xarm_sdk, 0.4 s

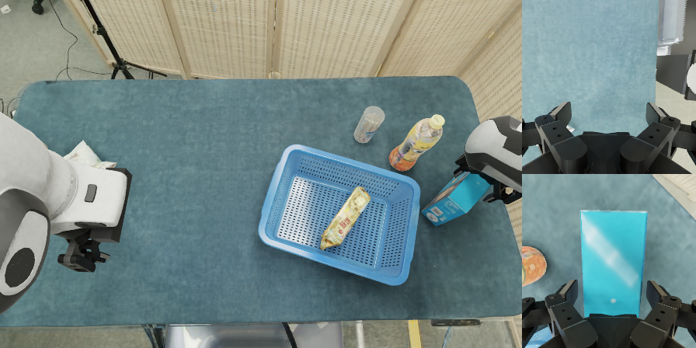R 536 -501 118, 0 0 -100, -69 -72 0, 78. L 329 258 317, 0 -1 -100, -100 -3 0, 85. Camera 225 7 860, 38 1 -93, 7 -100 2
right.set_servo_cartesian([536.3, -501.1, 118.1, 179.9, 0.2, -43.7])
right.set_gripper_position(779)
left.set_servo_cartesian([329.4, 258.0, 317.4, 179.9, -0.4, -88.1])
left.set_gripper_position(849)

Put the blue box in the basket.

right.set_servo_cartesian([537.5, -500.5, 117.1, 179.9, 0.1, -43.3])
right.set_gripper_position(379)
